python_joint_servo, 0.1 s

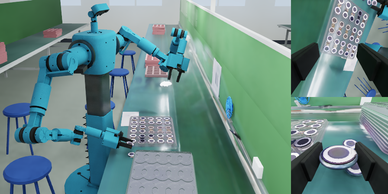R joints 101 -50 -2 105 -71 -63 -69, 332 -261 54, 90 30 -32, 32 -95 -2, 48. L joints -146 -81 133 -102 -73 113 -25, 460 189 324, -13 -37 -92, -74 -58 34, 58. Camera 938 -1680 900, -32 88 -34, 94 34 0
right.servo_j([1.761, -0.865, -0.030, 1.827, -1.232, -1.091, -1.211])
right.gripper.move(0.048)
left.servo_j([-2.554, -1.415, 2.314, -1.776, -1.281, 1.974, -0.429])
left.gripper.move(0.058)

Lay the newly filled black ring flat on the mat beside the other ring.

right.servo_j([1.745, -0.766, -0.096, 1.809, -1.339, -1.085, -1.090])
right.gripper.move(0.043)
left.servo_j([-2.547, -1.420, 2.317, -1.779, -1.275, 1.967, -0.425])
